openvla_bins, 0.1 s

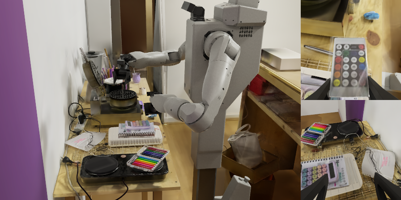R -185 -105 2001, -14 71 -69, -99 -6 14, 64. L -1 78 2002, -20 39 90, 97 -8 25, 48. Camera 912, 0 -94 -34

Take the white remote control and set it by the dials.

118 110 139 121 137 131 185 132 133 149 128 125 126 91
